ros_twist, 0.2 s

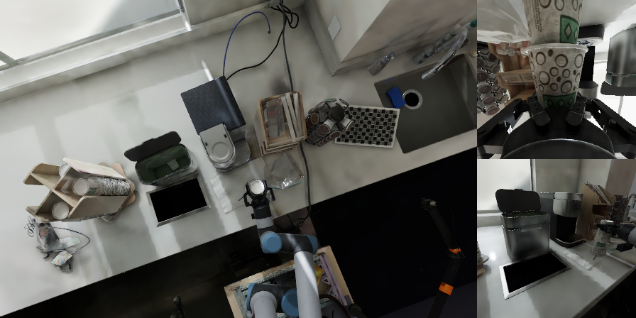R 548 -29 173, 99 -14 -1, 14 99 6, 65. Camera 534 61 1531, 11 -4 -99, -35 -93 0

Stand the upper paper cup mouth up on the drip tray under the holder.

twist: {linear: {x: 0.001, y: 0.003, z: 0.059}, angular: {x: 0.00, y: 0.00, z: 0.00}}
gripper: {position: 0.065}
